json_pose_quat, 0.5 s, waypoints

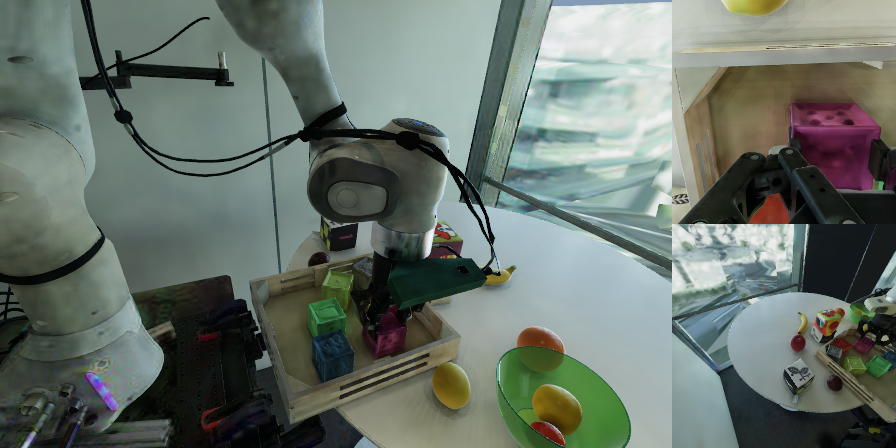R 433 -95 49, -1 0 -100, -100 1 1, 48. Camera 189 -450 480, 33 81 -48, 93 -36 2
{"arm": {"position": [0.433, -0.095, 0.049], "rotation": [0.004, 0.705, -0.709, -0.007], "gripper": 0.048}}

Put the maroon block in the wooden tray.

{"arm": {"position": [0.444, -0.100, 0.047], "rotation": [0.002, 0.713, -0.701, -0.001], "gripper": 0.078}}
